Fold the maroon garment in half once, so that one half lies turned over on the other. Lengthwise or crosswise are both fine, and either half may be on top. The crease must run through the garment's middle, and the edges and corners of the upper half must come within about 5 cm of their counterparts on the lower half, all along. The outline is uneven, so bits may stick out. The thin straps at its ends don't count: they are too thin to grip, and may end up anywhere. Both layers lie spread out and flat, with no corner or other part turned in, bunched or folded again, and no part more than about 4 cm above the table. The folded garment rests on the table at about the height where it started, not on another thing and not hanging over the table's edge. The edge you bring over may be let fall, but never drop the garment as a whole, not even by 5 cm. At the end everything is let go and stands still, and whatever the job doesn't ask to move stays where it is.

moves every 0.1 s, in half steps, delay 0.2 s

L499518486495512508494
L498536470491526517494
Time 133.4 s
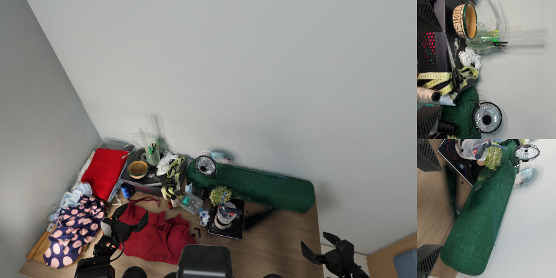C547 R615742330476558578595496532108e593758234 L421748367532526591595498467108e413762233

L489548465487528521488
L489550465485528521490e434440473
L491546465487530521487e436440481
L491550463485528521491
L491550463485528521488
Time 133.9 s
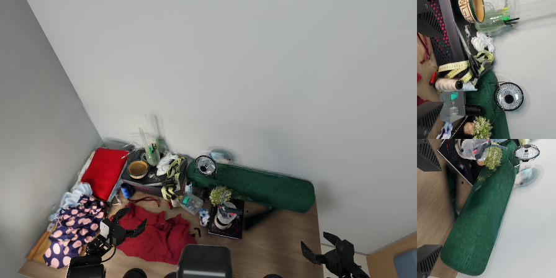C547 R615742330476558578595496532108e593758234 L421757359548541578582510444095e402753230

L493546462487530521491
L489546465487528521487
L491546465487528521491
L493544462487530521488
L493546462487530519491
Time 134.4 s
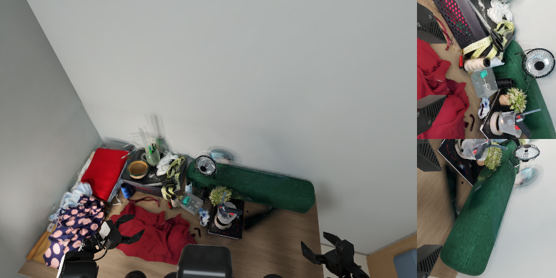C547 R615742330476558578595496532108e593758234 L419768350557559558561517423078e390742230

L493546464487530519488
L493546462487528521491
L493546462487528521488
L495546462487530519491
L495546462485530519487
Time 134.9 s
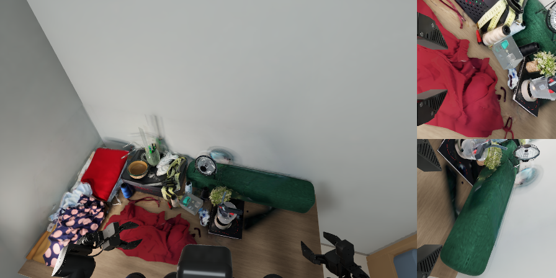C547 R615742330476558578595496532108e593758234 L418780340556576534532517407061e381733235

L493544462485530521491
L495544462487530521488
L495544460487530521491
L495542462487528517487
L496534468489524515491
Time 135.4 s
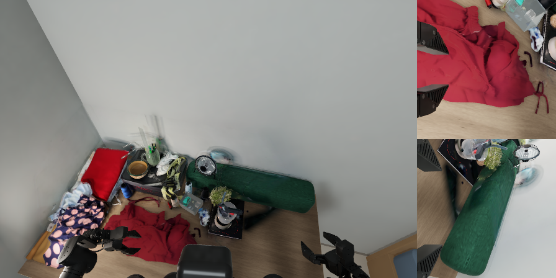C547 R615742330476558578595496532108e593758234 L416791331547588511503510401044e375727241

L496528474491518513494
L499516484494510506500
L499514486496508504493
L497516486496510506493
L499516486494510506494
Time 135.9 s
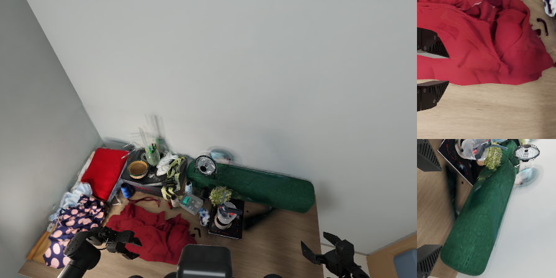C547 R615742330476558578595496532108e593758234 L416796327540592501491506401036e372723246

L499512488494508506500
L497512488496508506500
L499512488496508504500
L501512486496508504500
L499508490496506504500
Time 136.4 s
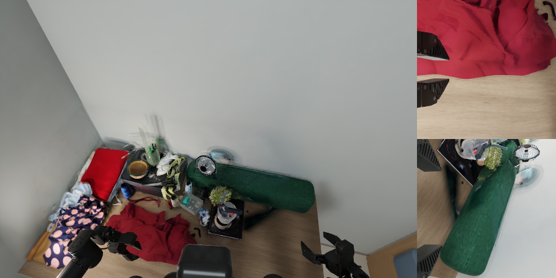C547 R615742330476558578595496532108e593758234 L415799324535593496483502401031e370722248

L500504494
hold
hold
hold
L504506496
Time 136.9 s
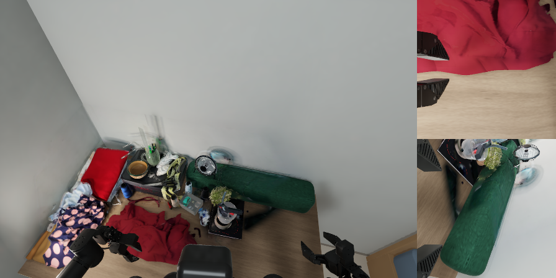C547 R615742330476558578595496532108e593758234 L415800323533594494480500402031e370721250

L506510496
L508510495
L508508497
L508510497
L508510497
L506510498
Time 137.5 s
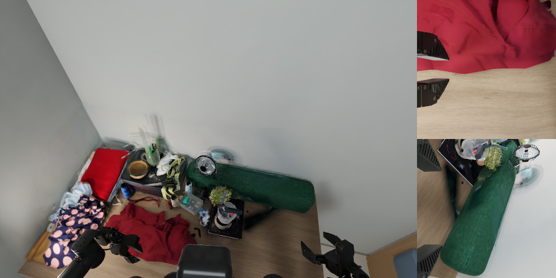C547 R615742330476558578595496532108e593758234 L417802322533594493480500402031e370721250

L504512500
L502512500
L500512500
L498514500
L498514500
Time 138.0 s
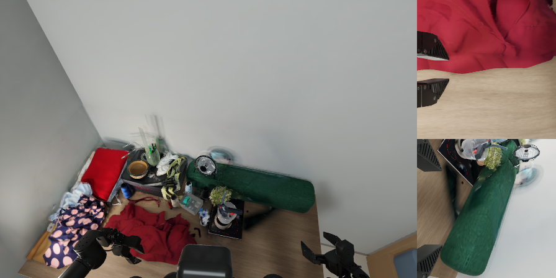C547 R615742330476558578595496532108e593758234 L417805322533594493480500402031e370721251

L498512500
L500512500
L500512500
L500514500
L498514502
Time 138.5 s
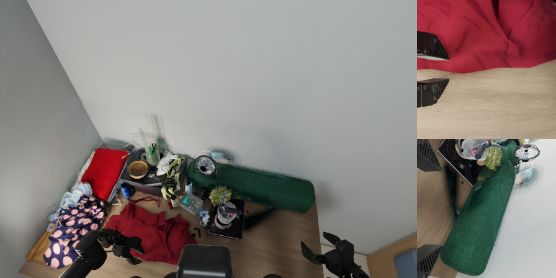C547 R615742330476558578595496532108e593758234 L417808322533594493480500402031e369721252

L500500500
L500500500500500500500
L500500500
hold
L500500500500500500470
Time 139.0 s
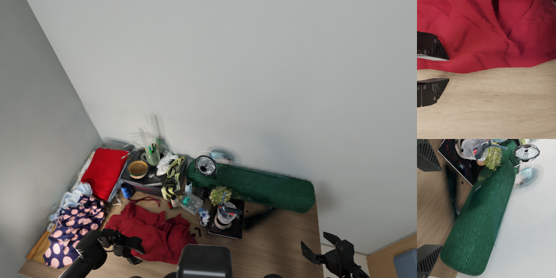C547 R615742330476558578595496532108e593758234 L418808322534594493479500402030e369721252

L500500500500500500470
L500502498498500500479
L498502498500500500492
L498500498500500500492
L498500500500498500492
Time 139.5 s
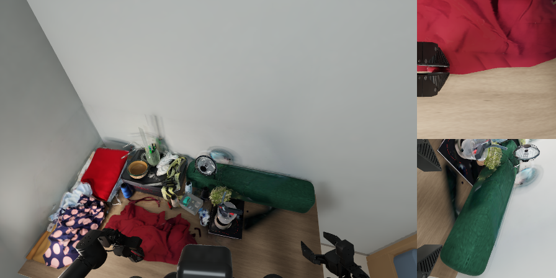C547 R615742330476558578595496532108e593758234 L418808322534594493479500402010e369721253

hold
hold
hold
hold
L500460506
L503418512
